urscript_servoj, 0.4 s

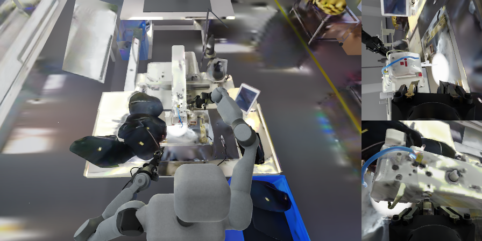R joints 37 71 -98 38 62 6 -54, 770 -73 253, 31 53 -79, 93 0 37, 19. L joints 76 -40 -11 -135 58 19 32, 431 124 217, 82 -39 -42, -38 18 -91, 44. Camera -83 27 1441, 52 -2 -86, -2 -100 1
servoj([0.6505, 1.2381, -1.7071, 0.6574, 1.0851, 0.1004, -0.9356]) # right
rq_move(200) # right
servoj([1.3196, -0.7060, -0.1874, -2.3597, 1.0170, 0.3312, 0.5542]) # left
rq_move(129) # left

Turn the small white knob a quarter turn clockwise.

servoj([0.6527, 1.2336, -1.7064, 0.6720, 1.0772, 0.0953, -0.9215]) # right
rq_move(146) # right
rq_move(127) # left
